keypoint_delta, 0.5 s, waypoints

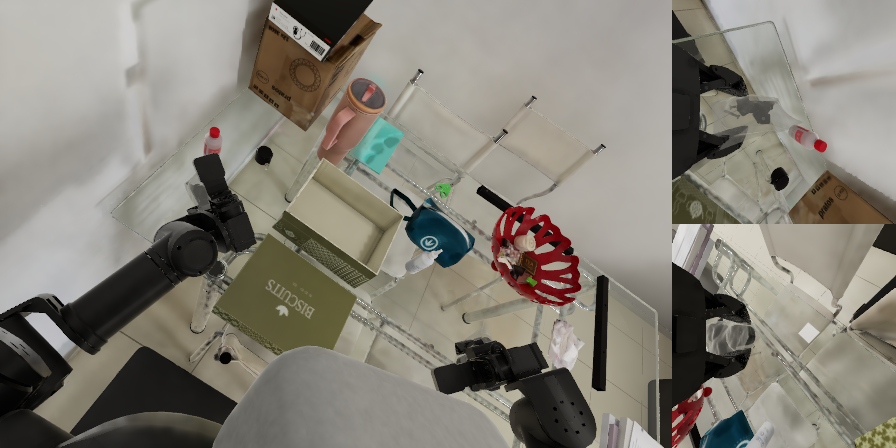R 606 750 71, 33 94 7, -26 2 97, 46. L 0 830 418, -18 81 56, 87 -13 48, 54. Camera 853, 32 84 43, 93 -36 0

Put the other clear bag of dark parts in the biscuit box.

R379428619483493610491487512 L550403547547507463607498535
